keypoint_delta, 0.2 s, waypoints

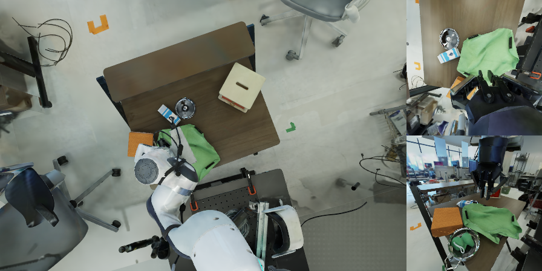R -119 988 -5, 9 99 14, 46 8 -88, 24. Camera 1126, 0 100 6, 100 0 0

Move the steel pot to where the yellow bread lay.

R482503466501504493499501482
